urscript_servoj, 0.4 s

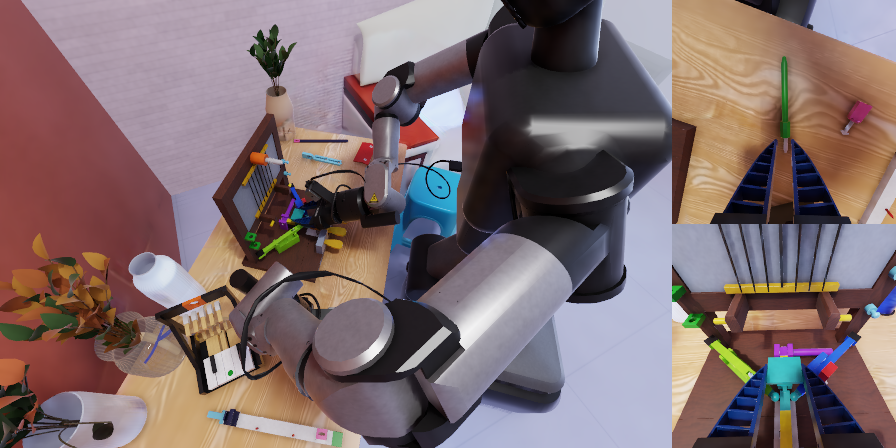R joints -63 -19 97 -91 6 86 25, 447 -12 99, 87 -2 -50, -3 -100 0, 41. L joints -69 68 -94 -83 103 58 -134, 320 308 62, -21 -8 -97, -33 94 -1, 17. Camera 220 458 796, 13 -55 -83, -97 -22 -1
servoj([-1.0991, -0.3375, 1.6990, -1.5900, 0.1125, 1.5035, 0.4446]) # right
rq_move(151) # right
servoj([-1.1979, 1.1826, -1.6357, -1.4457, 1.7890, 1.0200, -2.3343]) # left
rq_move(212) # left

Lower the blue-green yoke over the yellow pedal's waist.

servoj([-1.0900, -0.3301, 1.7047, -1.5801, 0.1196, 1.5020, 0.4486]) # right
rq_move(255) # right
rq_move(211) # left
